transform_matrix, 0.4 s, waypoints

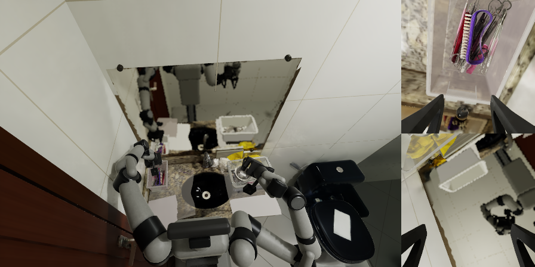R 278 -267 450, 78 -1 -62, 33 86 40, 89. L 469 261 162, 5 3 -100, -22 97 1, 48. Camera -93 -5 1182, 62 -4 -79, -8 -100 -2
right matrix: -0.530 0.325 0.783 0.278 0.513 0.859 -0.010 -0.267 -0.676 0.396 -0.622 0.450; gripper: 0.089
left matrix: -0.974 -0.223 0.050 0.469 -0.222 0.975 0.026 0.261 -0.054 0.014 -0.998 0.162; gripper: 0.048

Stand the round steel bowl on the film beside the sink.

left matrix: -0.856 -0.514 0.052 0.495 -0.512 0.857 0.054 0.230 -0.072 0.019 -0.997 0.313
